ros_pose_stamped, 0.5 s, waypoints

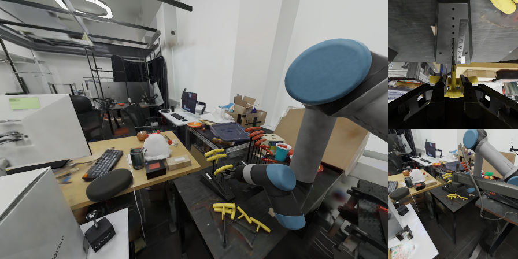R 611 68 135, 80 -18 -57, 22 97 0, 23. Camera 332 527 568, 71 -61 -36, -65 -76 1
pose: {position: {x: 0.6113, y: 0.0677, z: 0.1353}, orientation: {x: 0.099, y: 0.881, z: -0.051, w: 0.460}}
gripper: {position: 0.0232}

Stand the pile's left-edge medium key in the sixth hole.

pose: {position: {x: 0.5798, y: 0.0745, z: 0.1802}, orientation: {x: 0.100, y: 0.880, z: -0.051, w: 0.461}}
gripper: {position: 0.0225}
